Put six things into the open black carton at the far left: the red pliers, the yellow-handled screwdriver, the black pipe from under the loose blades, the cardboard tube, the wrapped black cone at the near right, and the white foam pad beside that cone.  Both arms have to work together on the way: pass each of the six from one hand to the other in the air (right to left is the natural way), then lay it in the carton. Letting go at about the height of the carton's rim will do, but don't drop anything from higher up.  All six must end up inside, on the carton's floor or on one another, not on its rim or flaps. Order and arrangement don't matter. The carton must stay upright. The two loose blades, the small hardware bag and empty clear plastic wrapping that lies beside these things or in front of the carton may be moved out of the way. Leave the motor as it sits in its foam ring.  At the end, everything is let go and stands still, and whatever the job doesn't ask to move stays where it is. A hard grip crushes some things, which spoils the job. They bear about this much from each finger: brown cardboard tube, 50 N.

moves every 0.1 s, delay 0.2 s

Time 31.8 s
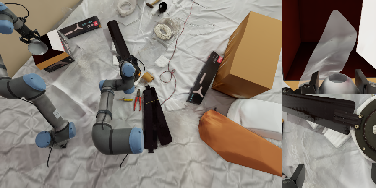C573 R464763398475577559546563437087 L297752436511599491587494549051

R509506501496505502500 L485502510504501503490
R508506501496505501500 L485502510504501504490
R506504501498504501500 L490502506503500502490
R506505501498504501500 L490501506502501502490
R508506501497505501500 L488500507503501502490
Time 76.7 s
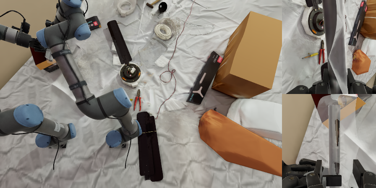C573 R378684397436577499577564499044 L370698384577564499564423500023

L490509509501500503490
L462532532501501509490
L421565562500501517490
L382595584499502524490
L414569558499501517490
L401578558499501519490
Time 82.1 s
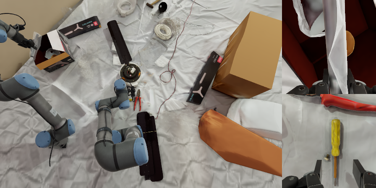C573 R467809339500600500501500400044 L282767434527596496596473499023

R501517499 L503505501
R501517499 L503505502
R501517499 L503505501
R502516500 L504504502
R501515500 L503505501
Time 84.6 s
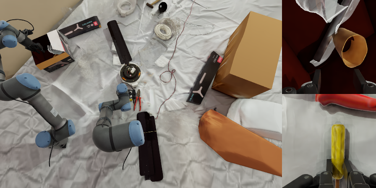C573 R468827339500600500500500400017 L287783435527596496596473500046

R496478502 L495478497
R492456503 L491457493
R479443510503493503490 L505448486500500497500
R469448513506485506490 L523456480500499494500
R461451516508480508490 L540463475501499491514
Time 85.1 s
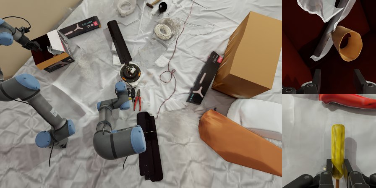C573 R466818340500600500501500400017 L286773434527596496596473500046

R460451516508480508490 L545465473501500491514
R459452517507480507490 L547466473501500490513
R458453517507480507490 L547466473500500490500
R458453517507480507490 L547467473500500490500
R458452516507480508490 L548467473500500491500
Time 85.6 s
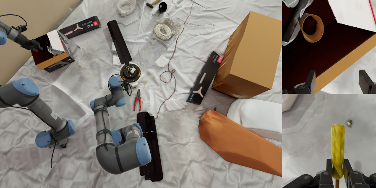C573 R449795347487599509530512405017 L304756422540592497592460500060

R459452516507480508490 L548466474501500491500
R458452516508480508490 L548466473501499491500
R459452517508480507490 L547466473501500491500
R458453517507480507490 L547466473500500491500
R459453516507480507490 L547466473500500490500
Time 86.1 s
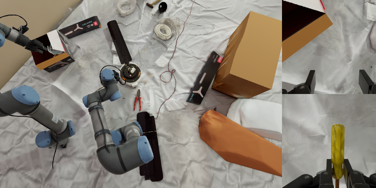C573 R430773355472595514556528422017 L326740410553585498585447500060

R458453516507480508490 L547467473500499490500
R459452516507480508490 L547467473501499490500
R458452516507480508490 L547466474501500491500
R459453515507480507490 L547466473501500491500
R458453515508480507490 L547466473500500491500
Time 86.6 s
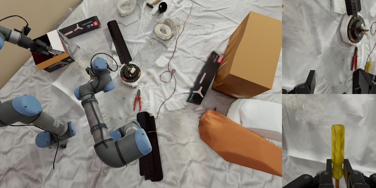C573 R411751363456589513573544447017 L347724397566575499575434500060

R459453516507480507490 L548466473500499490500
R458453516507480508490 L547466474500500490500
R474471510504488505490 L530479483500500494500
R489488504502495502490 L512492493
hold
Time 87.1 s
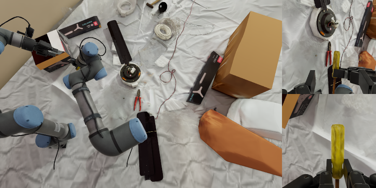C573 R393730370443582507579557477017 L369708385576565499565424500060

hold
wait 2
R485486502502496501490
R452456506505488504490
R423431506507481507490
R428438502506482507490
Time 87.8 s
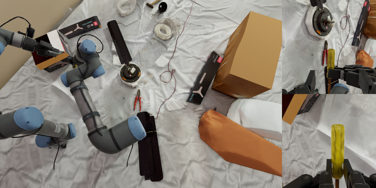C573 R388725371442581506579558482017 L370708384577564499564423500060

R462468499503490504490
R490492499
hold
hold
hold
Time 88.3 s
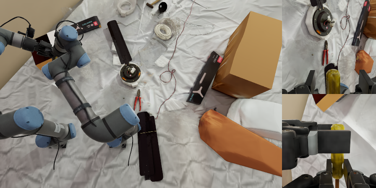C573 R367707372436576500576564500017 L370708384577564499564423500060

L500500500500500500460
L500500500500500500460
L500500500500500500460
L500500500500500500460
L500500500500500500473
L500500500501500500481
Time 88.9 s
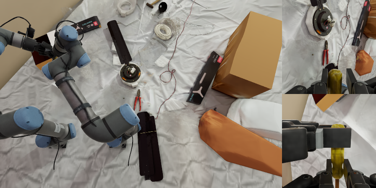C573 R367707372436576500576564500017 L370708384577564499564423500023

L500500500501500500481
L500499500500500500481
hold
hold
hold
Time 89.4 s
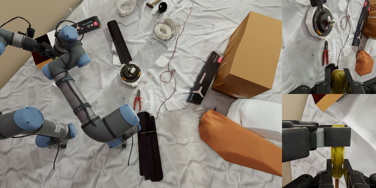C573 R367707372436576500576564500017 L370708384577564499564423500019

hold
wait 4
R500500500500500500540
R500500500500500500540
R501499500500500500540
R501499500500500500540
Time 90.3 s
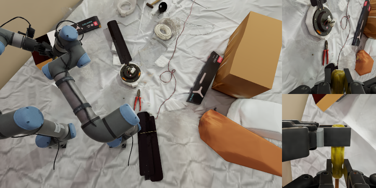C573 R367707372436576500576564500023 L370708384577564499564423500019

R506493500500500500532
R511487500500500500518
R518479500500500500505
R521475500
R523472500
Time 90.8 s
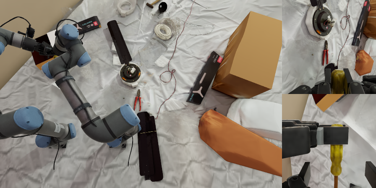C573 R370704372436577499577564500074 L370708384577564499564423500019

R523472500
R515482500
R506493500
hold
hold
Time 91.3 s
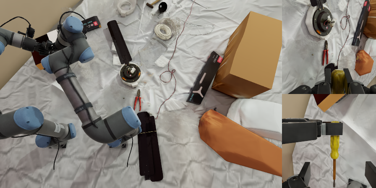C573 R379693372436576500576564500074 L370708384577564499564423500019

L491505512503500500490
L468519543509501501490
L433541583518502502490
L400563612524502504490
L427547577517501503490
L415556576518502505490
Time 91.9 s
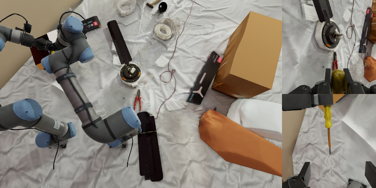C573 R379694372436576500576564500074 L355717404576565507565425488019

L399570579522503507490
L411563568518502506490
L421559551516502506490
L426555542514502506490
L425557539514502506490
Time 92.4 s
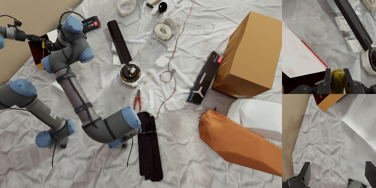C573 R379694372436576500576564500074 L315745439571566525570439464019

L466527516506501503490
L491507503
hold
hold
hold
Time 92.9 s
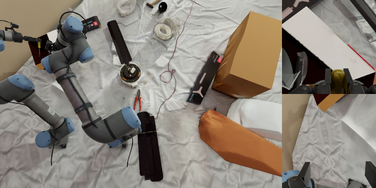C573 R379694372436576500576564500074 L295760450567567532573448455019

R504504503500501499500
R515517509501502497500
R531536517503503494500
R549556523504504491500
R566571524505505489500
R582585522505505487500
R595595514504505484500
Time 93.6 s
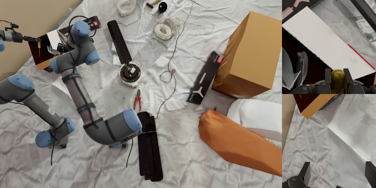C573 R391709379443582505582558499074 L295760450567567533573448455019

R606602503503505482500
R613605489501505482500
R616605473500504482500
R613602458498503482500
R606596445496501483500
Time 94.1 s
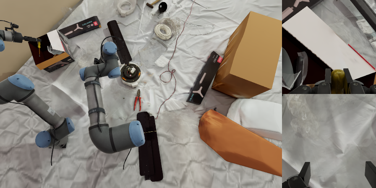C573 R437755380467594512594534494074 L295760450567567533573448455019

R596587436495501484500
R583575431494501486500
R569563432494501488500
R553550439494500491500
R537536452496499493500
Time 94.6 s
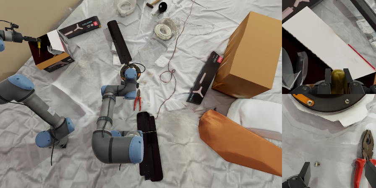C573 R482797353492600505599508490074 L295760450567567532573448455019

R522521469498499496500
R509508487
R502501497
hold
hold
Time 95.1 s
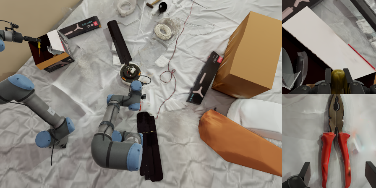C573 R495809336500600500600500490074 L295760450567567532573448455019

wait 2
R500506500 L500502501
R501512500 L500503501
R501517500 L499505501
R501517499 L500505501
R501517499 L499506502
R501517499 L499505502
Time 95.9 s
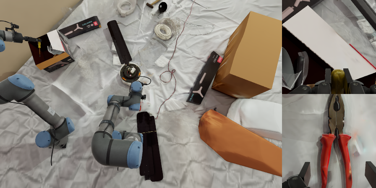C573 R495813336500600500600500490074 L295761450567567533573448455019

R501516500 L500505501
R501516500 L500504501
R501516500 L499507502
R501516499 L499509503
R500516499 L499511503
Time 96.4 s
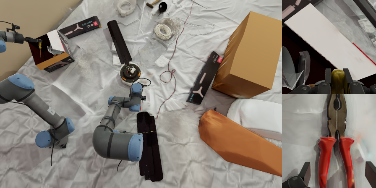C573 R495821336500600500600500490074 L294764451567567532573448455019

R500515499 L499509502
R500512500 L499511502
R500508500 L498514503
R500505500 L498514503
R500503500 L498514503
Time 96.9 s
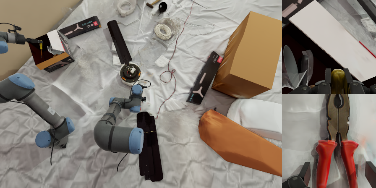C573 R495827336500600500600500490074 L294768452567567533573448455019

L498514503
L498513503
R500501500500499500460 L499507502500500500528
R500501500500499500460 L500502501500500500528
R500501500500499500460 L501500500500500500528
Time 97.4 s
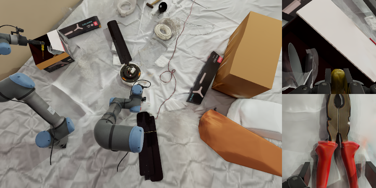C573 R495828336500600500600500491074 L293775453567567533573448455019

R500500500500500500460 L501500500500500500518
R500500500500500500460 L501500500500500500506
R500500500500500500460
hold
hold
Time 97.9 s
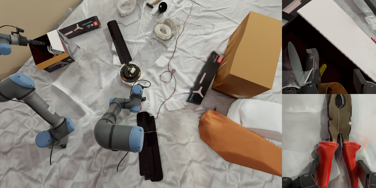C573 R495828336500600500600500491055 L293775453567567533573448455046

hold
hold
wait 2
R500476500 L504477494
R500453500 L509455488
R494437504 L521447478497498499500
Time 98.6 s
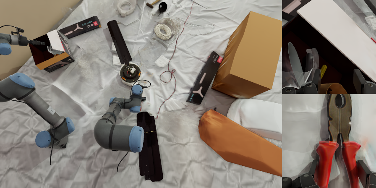C573 R495827336500600500600500491055 L293774453567566532573448455046

R488441505 L530456472494496497500
R472448510500498504490 L539464466491495496514
R462453514499496509490 L540465465491495496514
R453457517499494512490 L542466465491495496513
R453457517499494512490 L541466464491494497500
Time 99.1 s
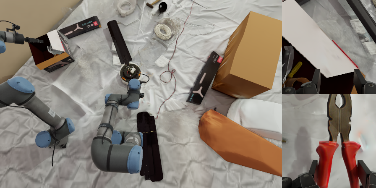C573 R489803338497600499600503493055 L305754442568567531573442463053

R452458516499494512490 L541466464491494497500
R453458516499495512490 L541466464491495497500
R452458517499495512490 L541467465492495496500
R452458517499495512490 L541467465492495496500
R452458517499494512490 L541467464492495496500
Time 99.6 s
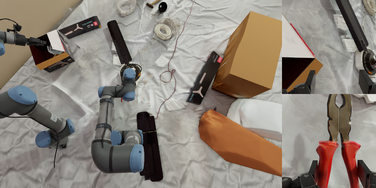C573 R467784346478597496598522502055 L324738425569567527572434478060

R453458516499494512490 L541466464491495496500
R453458516499494512490 L541467464491495496500
R452458516499494512490 L541466464491494496500
R452458516499494512490 L542467464491495496500
R452458516499494512490 L542466465491495496500
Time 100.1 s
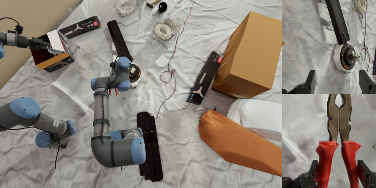C573 R445765354460591492591540510055 L343723409571566524569428493060

R453458516499495513490 L541467465491495496500
R452458516499495513490 L541466465492494496500
R452458516499494512490 L541467464491495496500
R452458516499494512490 L541467464491495496500
R470473510499496508490 L526479478494497498500
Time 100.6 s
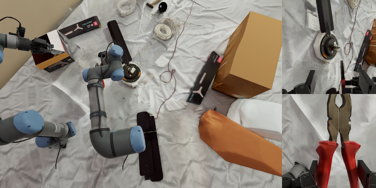C573 R424745361444582486580558517055 L362707392573565521564424509060

R488489504500499503490 L511491491
hold
hold
hold
hold
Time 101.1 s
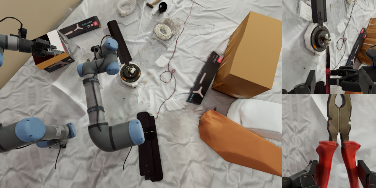C573 R414737365438577483574564520055 L370700385574564519562423517060

R491490503
R467469511
R436442517
R412424516
R405419506
R415429497
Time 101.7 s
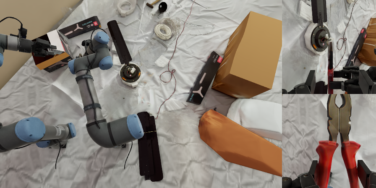C573 R399723369438577484574564520055 L370700385574564519562423517060

R441451493
R473479496
R494496499
hold
hold
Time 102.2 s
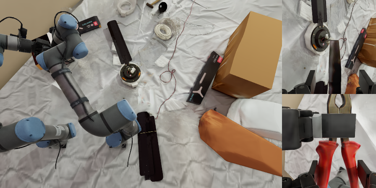C573 R371699368438577483574564520055 L370700385574564519562423517060

hold
L500500500500500500460
L500500500500500500460
L500500500500500500460
L500500500500500500460
L500500500500500500473
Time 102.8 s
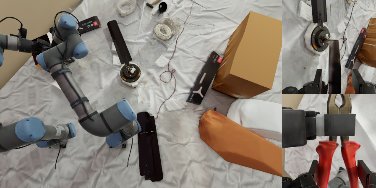C573 R371699368438577483574564520055 L370700385574564519562423517035

L500499500500500500483
L500499500500500500485
L500499500500500500485
L500499500500500500485
hold
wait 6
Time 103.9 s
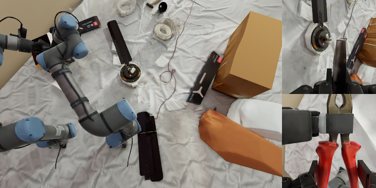C573 R371699368438577483574564520055 L370700385574564519562424517016

hold
R500500500499500500532
R501500500499500500532
R501499500500500500532
R501498501501500500523
R505492502500500500510
R510487502
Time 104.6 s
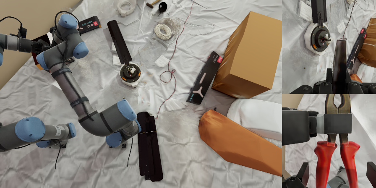C573 R371699369438577483574564520083 L370700385574564519562423517016

R516479504
R520475505
R522472507
R522473507
R513483504
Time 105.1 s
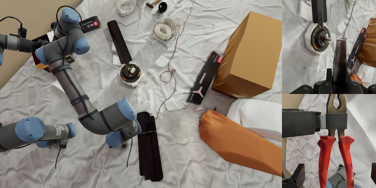C573 R377691370438577483574564520087 L370700385574564519562423517016

R505493501
hold
hold
hold
hold
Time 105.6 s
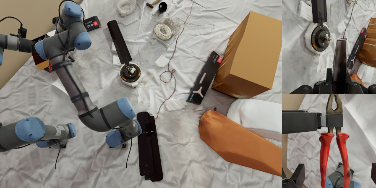C573 R382686371438577483574564519087 L370700385574564519562423517016

L492506509499498501490
L467522535497494505490
L431547569493488510490
L394571596490482514490
L424552566493487510490
L409563570492484511490
L388580576491479513490
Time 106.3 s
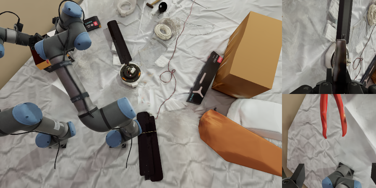C573 R382686371438577483574564519087 L344718409562575524567434533016

L400572567492481511490
L405572553493482510490
L402574549494481511490
L414566541495484509490
L438550526497488507490
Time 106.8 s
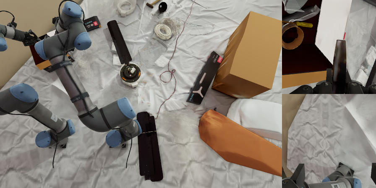C573 R382686371438577483574564519087 L302749438540587529564451558016

L459532516498492504490
L465527513498493504490
L491506503
hold
hold
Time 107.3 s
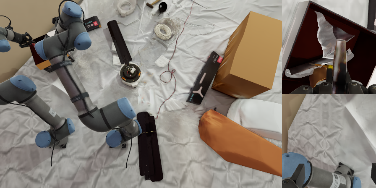C573 R382686371438577483574564519087 L277769449527592530558460571016

hold
R504503505500501500500
R517513518500505498500
R537529536499512495500
R559546553497519492500
R582559563496524491500
R607571567495529489500
